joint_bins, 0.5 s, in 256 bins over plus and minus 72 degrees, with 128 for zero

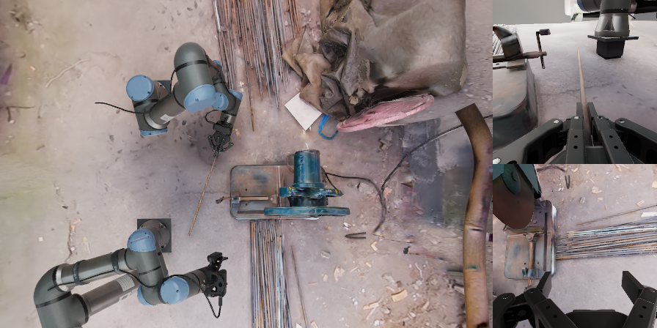R joints -73 -55 -112 -78 82 16, 374 -395 545, 45 -2 -89, -3 -100 1, 87. L joints -75 -128 -134 -75 36 160, 295 49 93, -32 -92 -23, -94 33 0, 9. Camera 502 -28 2009, -3 2 -100, 100 -1 -3

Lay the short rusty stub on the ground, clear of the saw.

128 128 128 128 128 128 255 123 125 120 174 135 99 0
